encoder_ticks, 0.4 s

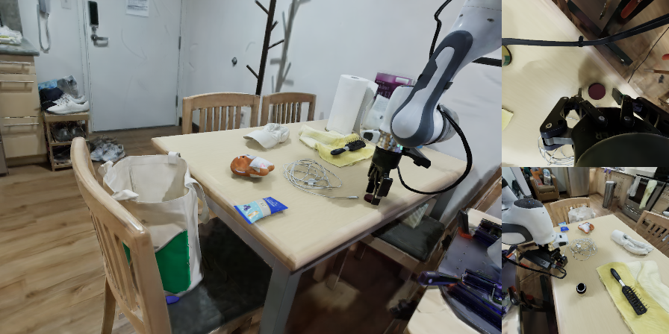R joints -6 18 -3 -157 7 175 -50, 369 -76 13, -1 -1 -100, -57 82 0, 71. Camera 143 820 433, 57 -70 -42, -72 -68 15
1976,2251,2016,260,2133,4038,1476,71

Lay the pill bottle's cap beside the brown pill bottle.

1975,2251,2017,261,2134,4038,1475,72
